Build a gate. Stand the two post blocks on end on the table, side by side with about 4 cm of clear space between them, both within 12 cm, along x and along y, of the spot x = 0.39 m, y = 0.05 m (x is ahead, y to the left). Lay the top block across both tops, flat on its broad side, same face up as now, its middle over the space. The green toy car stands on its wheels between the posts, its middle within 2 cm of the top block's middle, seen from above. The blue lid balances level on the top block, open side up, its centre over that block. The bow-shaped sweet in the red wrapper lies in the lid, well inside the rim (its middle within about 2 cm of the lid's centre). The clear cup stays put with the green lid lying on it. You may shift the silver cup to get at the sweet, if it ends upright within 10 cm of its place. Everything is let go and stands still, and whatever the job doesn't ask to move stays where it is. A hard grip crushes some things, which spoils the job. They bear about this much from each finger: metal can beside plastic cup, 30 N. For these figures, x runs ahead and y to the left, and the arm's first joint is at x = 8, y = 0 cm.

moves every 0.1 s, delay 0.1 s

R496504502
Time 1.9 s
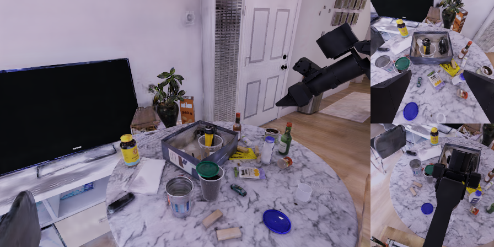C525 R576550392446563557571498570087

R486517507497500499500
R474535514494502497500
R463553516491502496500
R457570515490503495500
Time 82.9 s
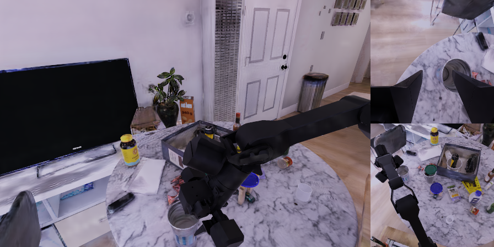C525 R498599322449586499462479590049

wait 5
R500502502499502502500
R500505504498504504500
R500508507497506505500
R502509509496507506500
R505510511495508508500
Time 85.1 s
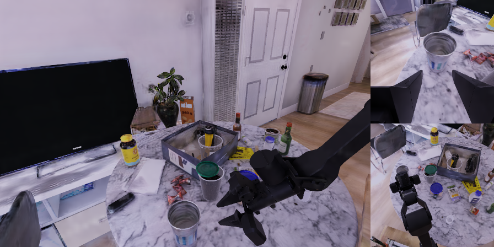C525 R517610336418557506506498600049

R504501501
hold
hold
hold
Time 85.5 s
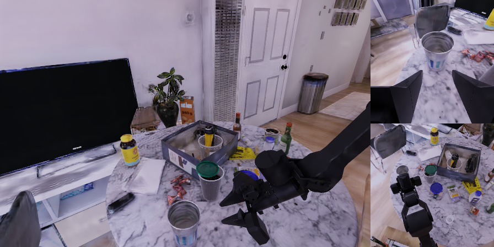C525 R518610336417555507507499600049

hold
R499501501
R494503500500500502500
R489509502500501504500
R485515502500501506500
R483517503501500508500
R484520503501500509500
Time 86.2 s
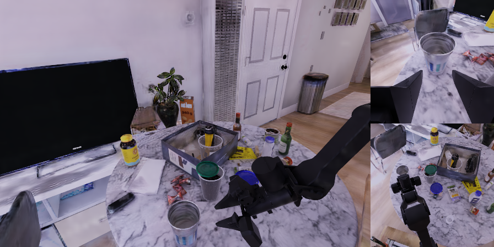C525 R514614337414550507508500600049

R485521502501500510500
R487520502501501510500
R491520501501501510500
R495518502501501509500
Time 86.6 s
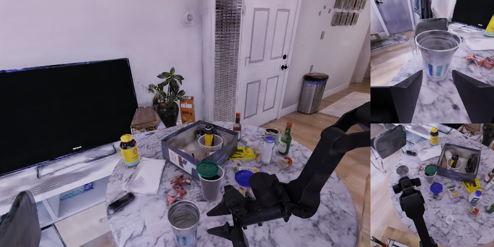C525 R508622338408537508509500600049

R498516501501500507500
R499513501501500505500
R500508501500500503500
R500503500
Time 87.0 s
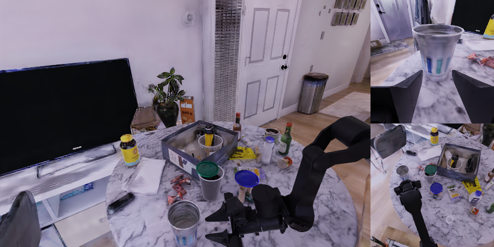C525 R507628338405529509510500600049

hold
hold
hold
hold
R497501501500500501537
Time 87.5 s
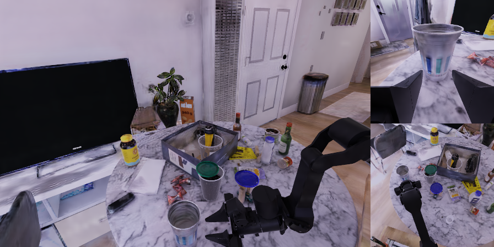C525 R507628339404528509510500600049

R493501500501500502537
R490502501501500503523
R489502501500500503500
R488503501500500503500
